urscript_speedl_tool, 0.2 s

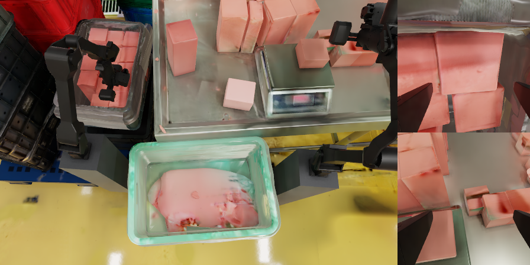R 484 646 568, 7 64 76, 100 0 -9, 86. L -372 1085 594, -3 99 -16, -7 -17 -98, 86. Camera 916, 1 94 35, 100 -1 0

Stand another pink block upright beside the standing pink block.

speedl(in_tool([0.000, 0.000, 0.000, 0.00, 0.00, 0.00]), a=5) # right
rq_move(0) # right
speedl(in_tool([0.006, -0.004, 0.032, 0.00, 0.00, 0.00]), a=5) # left
rq_move(1) # left
